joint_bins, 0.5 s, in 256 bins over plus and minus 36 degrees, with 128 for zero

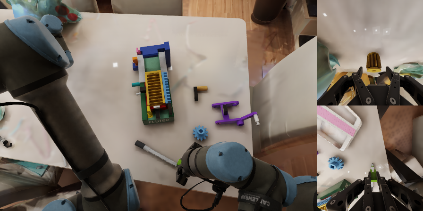R joints -11 -76 -150 -25 86 -173, 217 12 77, 11 29 -95, -94 33 0, 20. L joints -55 -132 -91 -20 130 126, 588 763 71, -11 70 -70, -99 -16 0, 76. Camera 84 12 758, 45 15 -88, 16 -98 -8

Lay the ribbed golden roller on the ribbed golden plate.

128 128 128 128 128 128 0 131 123 130 133 127 131 221
